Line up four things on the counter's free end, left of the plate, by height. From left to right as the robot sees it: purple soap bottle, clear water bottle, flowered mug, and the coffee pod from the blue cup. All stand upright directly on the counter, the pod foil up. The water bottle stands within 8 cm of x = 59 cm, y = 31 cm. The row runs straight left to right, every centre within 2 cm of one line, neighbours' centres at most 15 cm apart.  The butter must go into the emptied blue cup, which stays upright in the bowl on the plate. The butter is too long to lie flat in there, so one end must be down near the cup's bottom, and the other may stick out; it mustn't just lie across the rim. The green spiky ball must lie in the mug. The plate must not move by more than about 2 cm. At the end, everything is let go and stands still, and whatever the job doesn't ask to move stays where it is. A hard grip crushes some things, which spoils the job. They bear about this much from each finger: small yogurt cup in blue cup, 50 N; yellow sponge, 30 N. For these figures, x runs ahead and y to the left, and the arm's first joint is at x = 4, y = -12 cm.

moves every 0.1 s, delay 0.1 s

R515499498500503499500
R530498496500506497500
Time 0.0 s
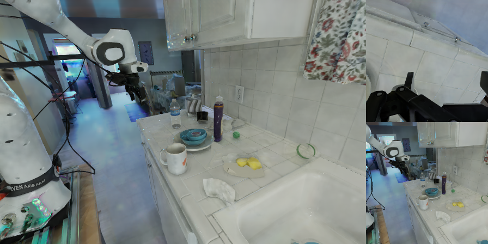C523 R437558457499597523428484567088e376446353

R530498497500506497500
R539497496500509495500
R544497497499511494500
R550497496499513493500
R541498498499511494500
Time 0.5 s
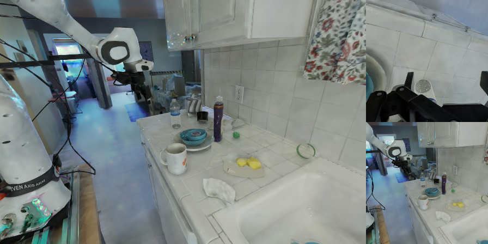C523 R450556455506597523435487575088e378446355

R543498498500512494500
R545498498500514493500
R550497497499515492500
R553496496499517491500
R554496497499518491500
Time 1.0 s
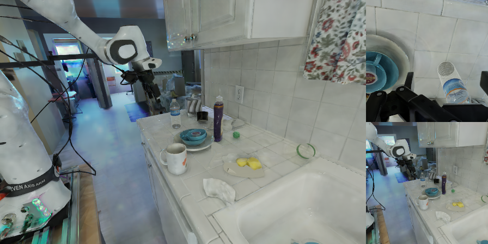C523 R465555453517596520447492585088e382447358

R551497498500517491500
R551498499500517491500
R551498499500517491500
R549498499500516492500
R550499499501516492500
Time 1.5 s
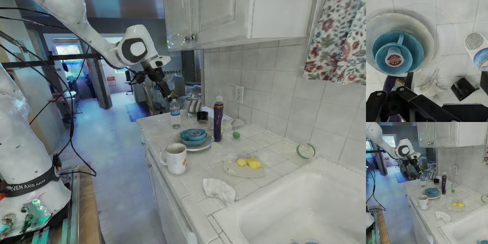C523 R483554450531594514466498594088e388448362

R552499499501517492500
R553500499501517492500
R554501499500516492500
R556503499500515492500
R554504499500515492500
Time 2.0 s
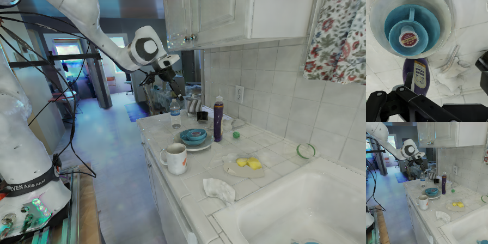C523 R500554449542590507485499599088e397450366

R544504499500512494500
R538505500500509496500
R532506500499507497500
R529505500499506497500
R526505499498505497500
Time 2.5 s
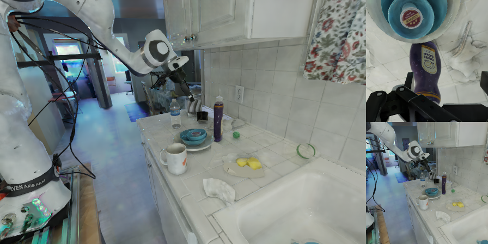C523 R513556448547588503496499600088e405454370

R522504499498504497500
R519503499498504498500
R516503499498503498500
R515502498498503498500
R514502498498503498500
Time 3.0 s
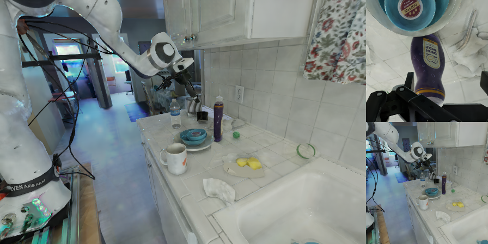C523 R519558448548588501500499600088e409456372

R513502498499503498500
R511501498499503498500
R508500499498502498500
R505500499
R504499499
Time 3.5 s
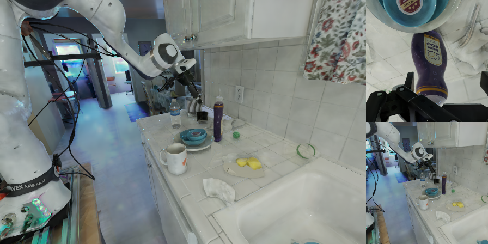C523 R522558448549587500502499600088e410457373

R503499499
R503499499
R502499499
hold
hold
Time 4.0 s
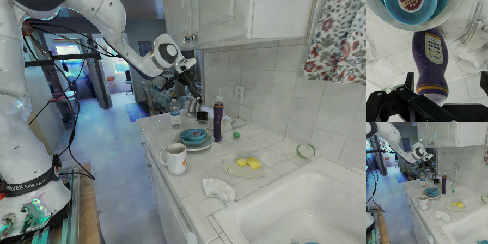C523 R522558448550587499503500600088e411457374

hold
hold
hold
R504502501500504499500
R508503501500509498500
R515506503500515497500
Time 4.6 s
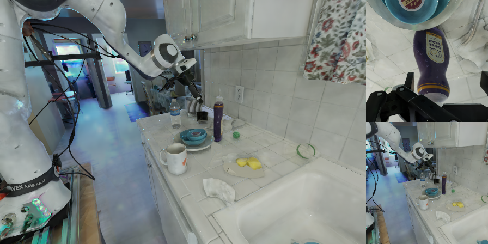C523 R523558447551586496506501600088e412458375

R521508505500520496500
R530513504500521495500
R537517503500520495500
R541520499500513497500
R540520496500507498500
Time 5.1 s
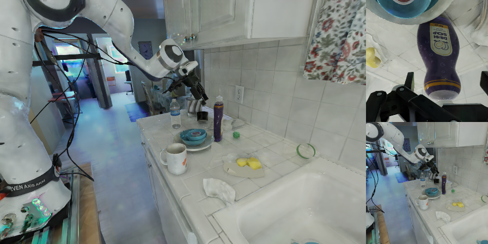C523 R532562447553583483530500596088e416464381

R535517495500503499500
R524511496
R519508498
R516506498
R515506498
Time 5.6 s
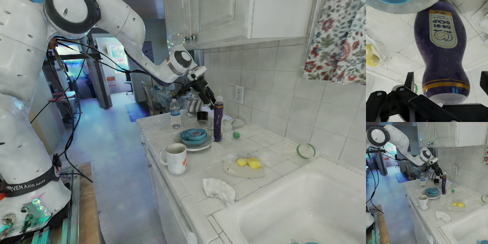C523 R541567445553582481533501594088e422470385

R514506497
R513507498
R512507498
R511507499501497501500
R511506499501497502500
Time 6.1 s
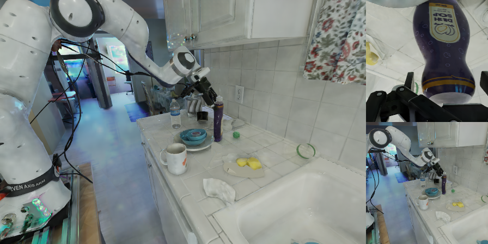C523 R545568443554582480535501594088e425472385

R509505500501497502500
R507504501502497502500
R504503502502497502500
R502503502502497502500
R501503502502497502500
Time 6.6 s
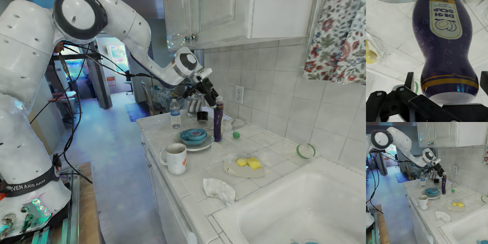C523 R547569443554582479534501594088e426473386

R501503502502497502500
R500503502502498502500
R499503502502499502500
R498502502
R497501502
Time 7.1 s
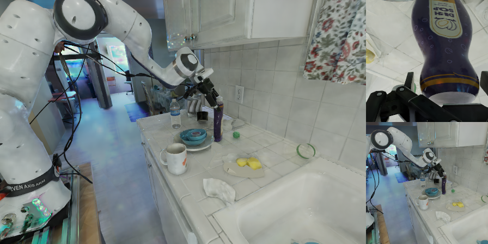C523 R547569443553583481532501595088e426473385

R498500502
hold
hold
hold
hold
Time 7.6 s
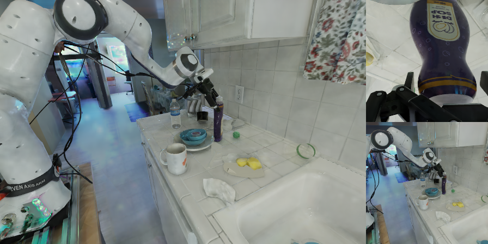C523 R547570444553583482532500595088e427473385

R500500499500500500460
R500500499500500500460
R500500499500500500460
R500500499500500500460
R499500499500500500460
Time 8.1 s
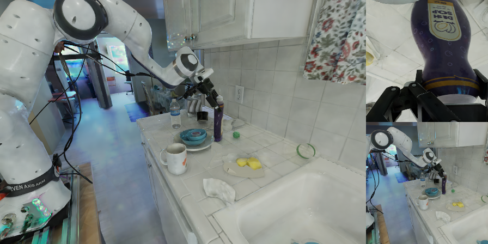C523 R547569443553583482532500595063e427473385

R499501500500500500460
R499501500500500500460
R499501500500500500460
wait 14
R501492497
R503484495
R505476486
R508468477500498500490
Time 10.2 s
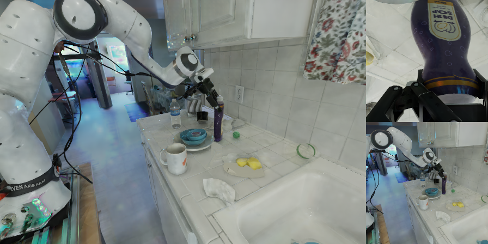C523 R547569443552583482532500595062e426473384

R509467463500496499490
R509466452500494499490
R507469448500493498490
R502471446500492499490
R499473447500491499490
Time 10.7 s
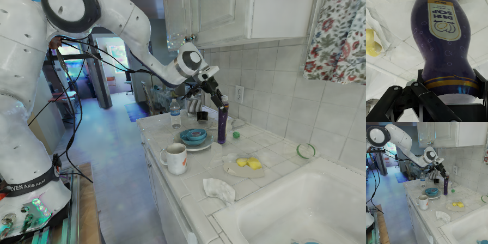C523 R551566429553584485527500596062e425469378

R496473447500491499490
R496474459500493498490
R493473460500493498490
R491472460500492498490
R489471455500490498490
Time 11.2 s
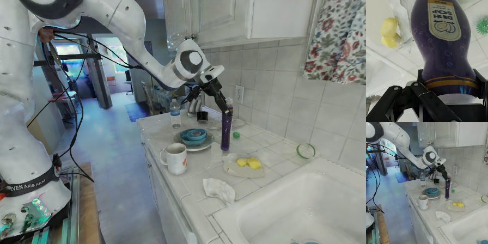C523 R550565414554584490518500598062e422463370

R492472462500492498490
R485468463500492498490
R478465466500491498490
R471462467500489498490
R476465474500491498490
